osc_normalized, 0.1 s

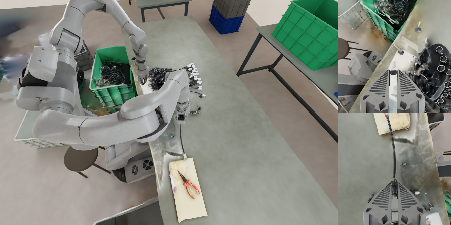R 502 -113 127, 7 4 -100, -95 32 -5, 18. L 340 324 64, -6 9 -99, 84 54 0, 25. Camera 302 -506 949, 15 49 -86, 96 -29 1

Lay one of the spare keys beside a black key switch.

[-0.024, -0.005, 0.001, -0.010, 0.010, 0.110, 1.00, 0.000, 0.000, 0.000, 0.000, 0.000, 0.000, 1.00]
